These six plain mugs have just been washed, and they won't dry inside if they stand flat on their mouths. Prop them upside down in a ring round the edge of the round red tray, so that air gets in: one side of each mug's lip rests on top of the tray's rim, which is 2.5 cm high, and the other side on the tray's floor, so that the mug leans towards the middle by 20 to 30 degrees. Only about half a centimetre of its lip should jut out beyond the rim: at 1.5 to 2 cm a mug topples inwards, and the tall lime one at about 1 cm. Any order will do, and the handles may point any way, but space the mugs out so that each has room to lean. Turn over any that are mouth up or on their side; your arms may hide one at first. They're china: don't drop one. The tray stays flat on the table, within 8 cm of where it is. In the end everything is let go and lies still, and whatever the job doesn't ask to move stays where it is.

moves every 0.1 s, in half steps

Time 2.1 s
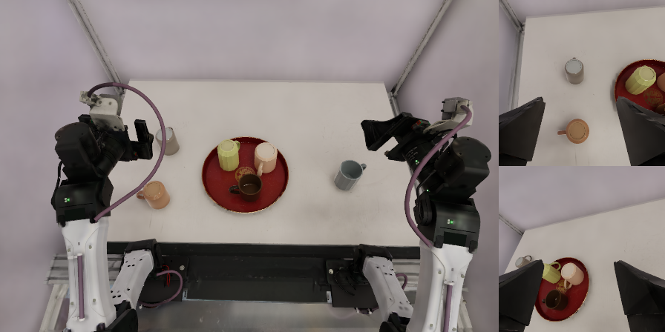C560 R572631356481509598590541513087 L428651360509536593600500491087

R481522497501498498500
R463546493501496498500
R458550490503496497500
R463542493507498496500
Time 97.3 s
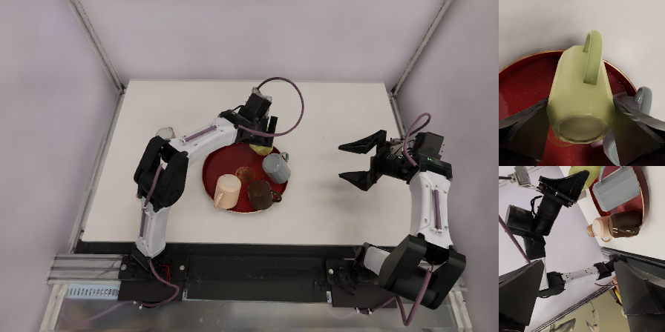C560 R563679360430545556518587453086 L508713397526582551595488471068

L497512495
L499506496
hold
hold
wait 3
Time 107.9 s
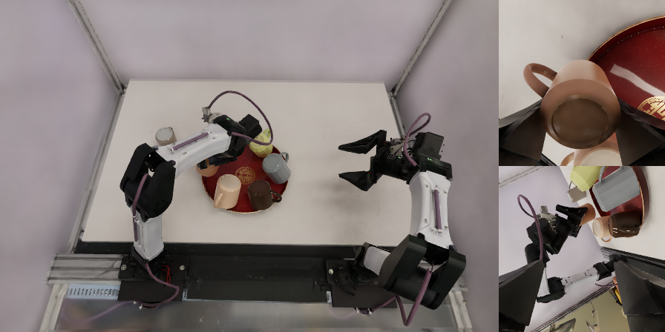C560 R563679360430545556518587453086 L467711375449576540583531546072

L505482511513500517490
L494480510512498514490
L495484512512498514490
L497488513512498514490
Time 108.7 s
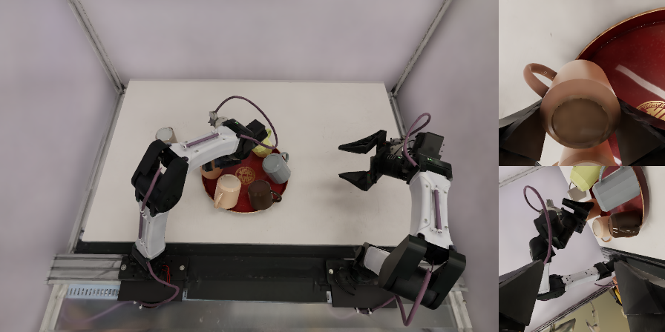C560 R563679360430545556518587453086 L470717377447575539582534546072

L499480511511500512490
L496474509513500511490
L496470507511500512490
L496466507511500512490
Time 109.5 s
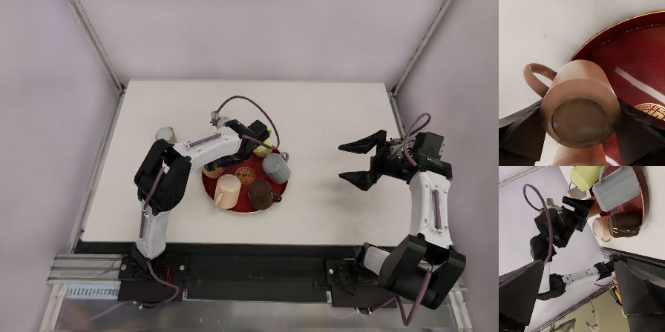C560 R563679360430545556518587453086 L471717378447574541582532548072

L488472503507500511490
L485482500504500509490
L487488499501500506490
L492492500
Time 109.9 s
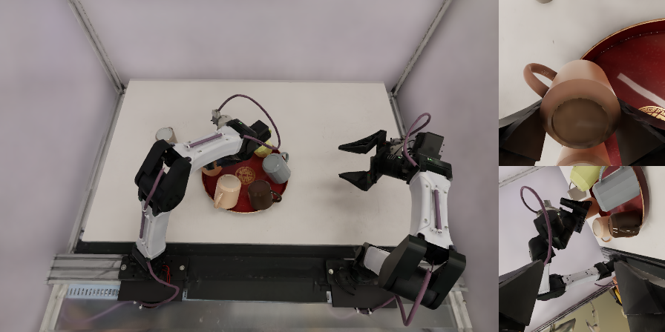C560 R563679360430545556518587453086 L470715378444571542580535548072

L498494500
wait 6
L498512499500498498490
L495524495
L495530495
L492538492498496499490
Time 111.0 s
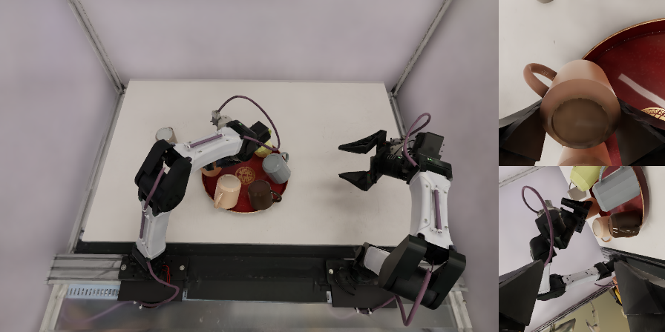C560 R563679360430545556518587453086 L469716378443570542580536548072

L492538492
L494536493
L494538493
L494538493
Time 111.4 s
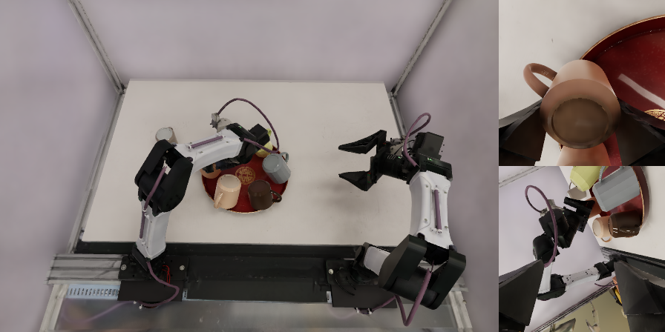C560 R563679360430545556518587453086 L469718378443571542580535549072

L496540493
L496536493
L499532494
L501526496
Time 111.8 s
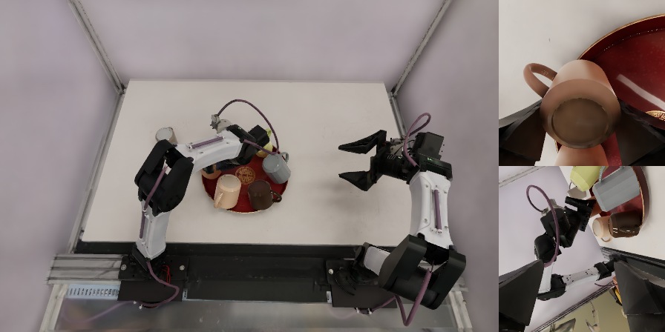C560 R563679360430545556518587453086 L469719378444571543580534549072

L499526494
L499526494
L499526494
L499526494
L499526494
L499526494
L499526494
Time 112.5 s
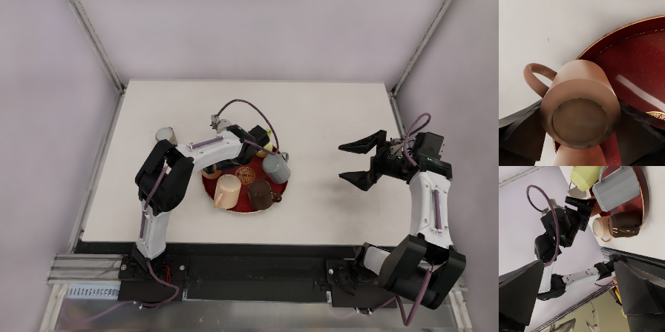C560 R563679360430545556518587453086 L469720378444571543580533550072

L499522494
L499516494
L499506494
hold
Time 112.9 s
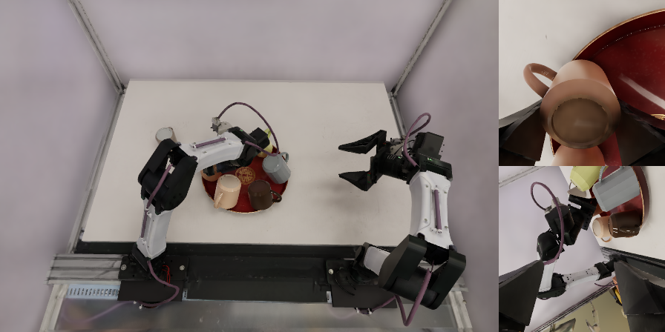C560 R563679360430545556518587453086 L469723377443571541579535550072

hold
hold
L500500498500500500515
L500500498500500500515
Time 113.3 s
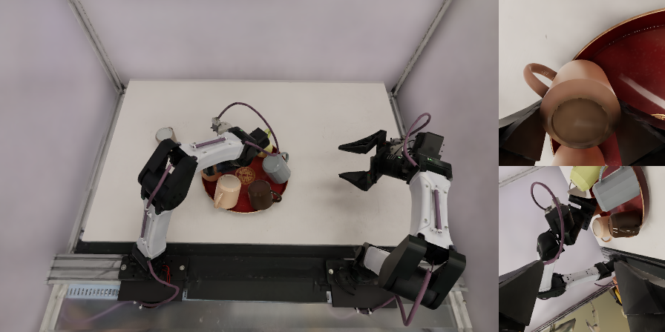C560 R563679360430545556518587453086 L469723377443571541579535550072

L500500498500500500514
hold
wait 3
L512480499
L524464496501502498500
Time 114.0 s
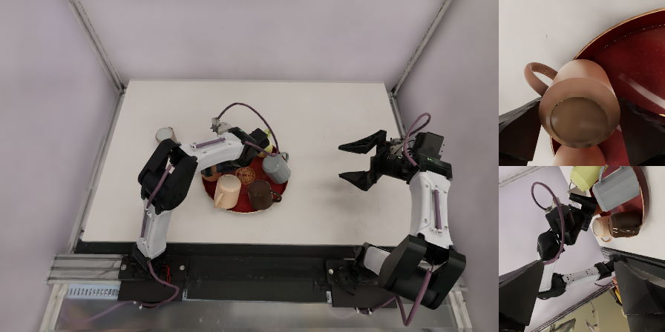C560 R563679360430545556518587453086 L469723377442571541579536550086

L532452496
L536446497
L537446491
L532448488498500499500
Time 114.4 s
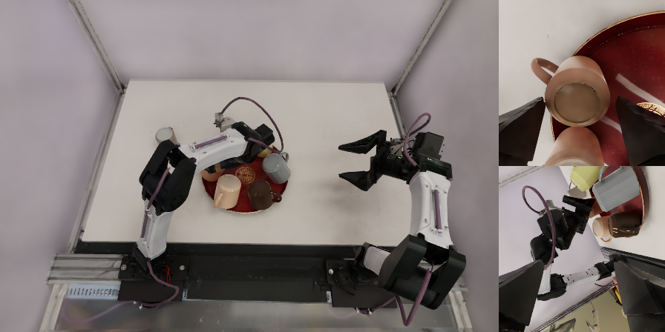C560 R563679360430545556518587453086 L473716377444571543580534550086

L536432487493498496500
L540414486488496495500
L510426499481494490500
L471448509470490489500
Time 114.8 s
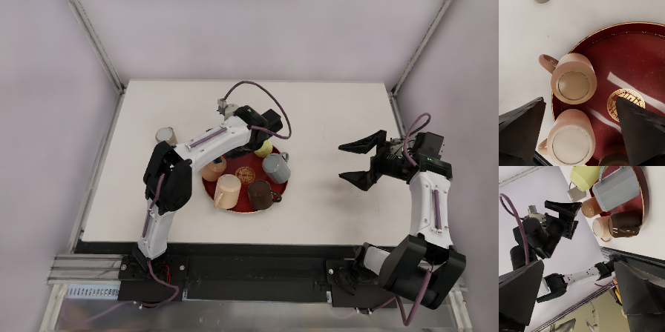C560 R563679360430545556518587453086 L479702378448574542581528551086

L438472516462488489500
L422480532463490483500
L425482540465496478500
L435488537466502473500
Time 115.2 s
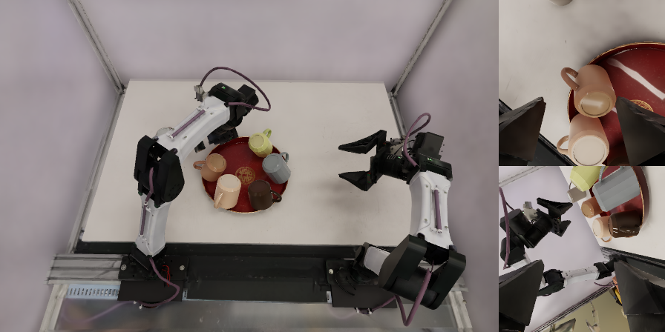C560 R563679360430545556518587453086 L465698384451583526578529556086

L465488523476508477500
L468486529481510476500
L462488530483512475500
L453482541484510469500
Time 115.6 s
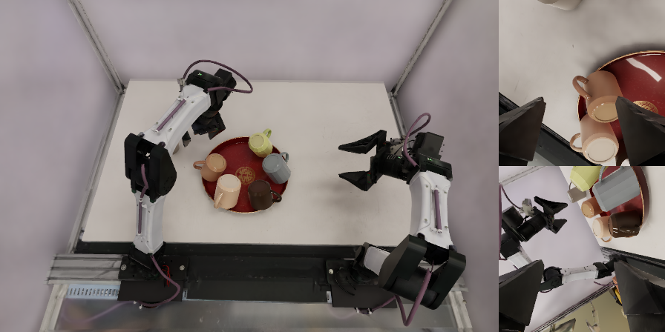C560 R563679360430545556518587453086 L458696387458589519580527553086

L458482539489508474500
L456490546493508473500
L462504547494514475500
L461508557497516470500
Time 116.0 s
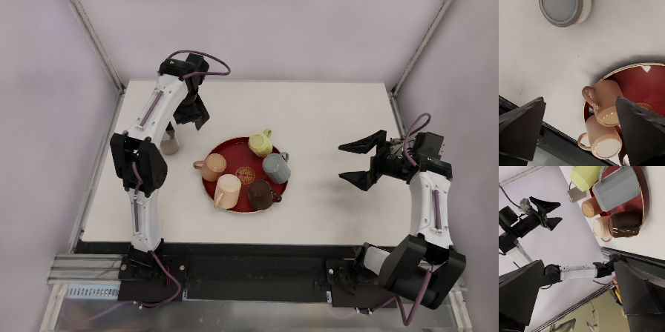C560 R563679360430545556518587453086 L447692393470594515582518554086

L473506554500514475500
L463520551500512475500
L464534544498514476500
L471538540498516478500
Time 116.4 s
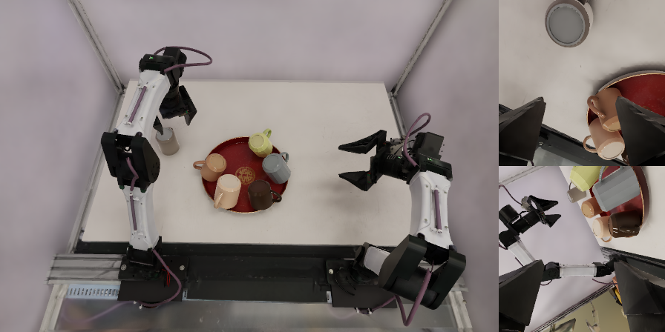C560 R563679360430545556518587453086 L439693398479597514584510553086

L466552537497514480500
L466558536498512482500
L472558536498512482500
L482548535500512485500
